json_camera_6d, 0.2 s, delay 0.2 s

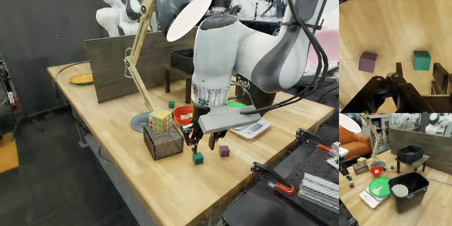R 98 101 586, 1 81 58, -96 18 -23, 49. Camera 434, -2 -87 -49
{"arm": {"position": [0.098, 0.101, 0.586], "rotation": [0.287, 0.556, -0.780, -0.958, 0.177, -0.227], "gripper": 0.049}}

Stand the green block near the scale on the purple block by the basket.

{"arm": {"position": [0.087, 0.120, 0.596], "rotation": [0.278, 0.541, -0.793, -0.961, 0.153, -0.232], "gripper": 0.050}}
